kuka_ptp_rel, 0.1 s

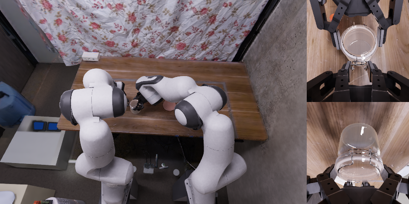R joints 26 30 10 -116 71 149 14, 488 185 80, -3 66 -75, -100 -5 0, 76. L joints -11 15 20 -133 -47 130 91, 489 241 97, -1 -50 -87, -100 2 0, 28. Camera -146 45 1141, 53 0 -85, 4 -100 2

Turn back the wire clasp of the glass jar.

R: PTP_REL {A1 -0.10, A2 -0.01, A3 0.09, A4 -0.05, A5 0.29, A6 0.02, A7 -0.33}
R: GRIP(36.0)
L: PTP_REL {A1 2.38, A2 1.88, A3 -0.48, A4 1.64, A5 -2.16, A6 -4.42, A7 2.38}
L: GRIP(0.1)
